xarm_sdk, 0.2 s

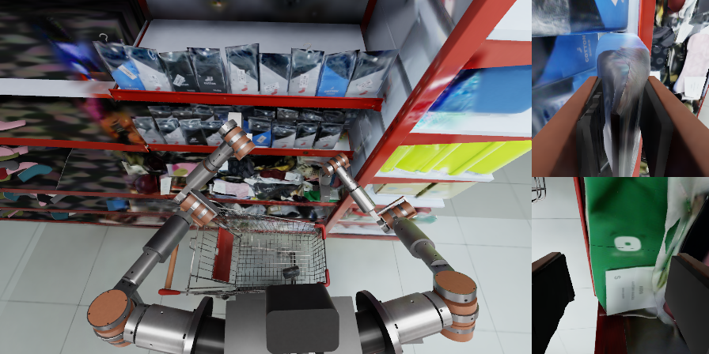R 546 -264 394, 8 -15 -99, 99 -8 9, 50. L 617 140 779, 53 -2 -85, -85 7 -53, 18. Camera 25 55 1538, 48 -2 -88, -4 -100 0
right.set_servo_cartesian([545.9, -264.4, 394.1, 174.7, 7.9, 84.5])
right.set_gripper_position(595)
left.set_servo_cartesian([617.4, 139.5, 779.1, -148.0, 1.4, -93.9])
left.set_gripper_position(214)

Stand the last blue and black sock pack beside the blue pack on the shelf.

right.set_servo_cartesian([546.0, -264.4, 394.2, 174.6, 7.9, 84.4])
right.set_gripper_position(592)
left.set_servo_cartesian([617.7, 139.7, 776.0, -148.0, 1.3, -93.7])
left.set_gripper_position(167)
